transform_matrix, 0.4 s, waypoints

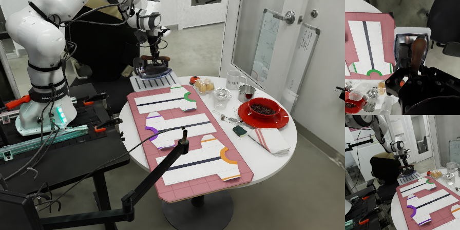R 602 384 164, -1 2 -100, 17 99 2, 26. Camera -33 -1011 894, 38 71 -59, 88 -47 0
matrix: -0.985 0.170 -0.013 0.602 0.170 0.985 0.021 0.384 0.016 0.018 -1.000 0.164; gripper: 0.026

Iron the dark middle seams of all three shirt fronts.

matrix: -0.986 0.170 0.004 0.616 0.170 0.985 0.005 0.405 -0.003 0.006 -1.000 0.135; gripper: 0.000
